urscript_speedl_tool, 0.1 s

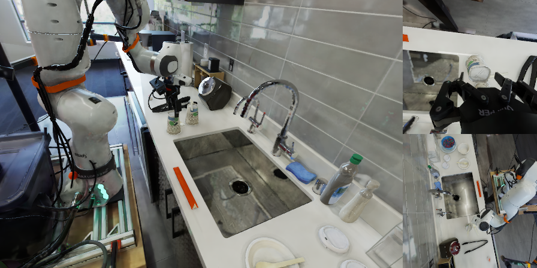R -116 513 914, 0 100 -1, -48 1 88, 88. Camera 803, 3 57 82, 100 -6 0

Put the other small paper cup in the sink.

speedl(in_tool([0.000, 0.000, 0.000, 0.00, 0.00, 0.00]), a=5)
rq_move(1)
